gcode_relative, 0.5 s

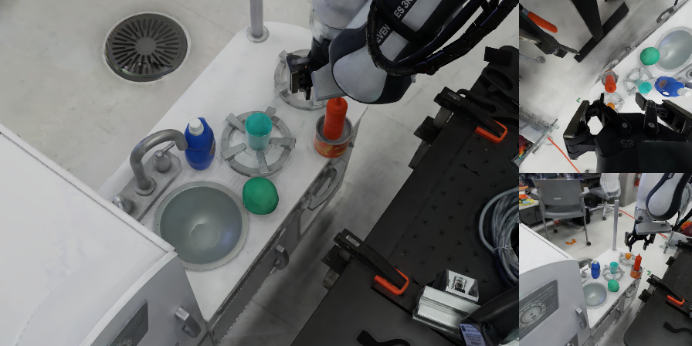R 524 -76 190, 0 -1 -100, 61 79 -1, 72. Camera 277 413 1077, 25 -31 -92, -78 -62 0

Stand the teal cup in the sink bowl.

G91 G1 X40.8 Y32.6 Z-5.9 A-0.1 B0.1 C21.2 S72.0
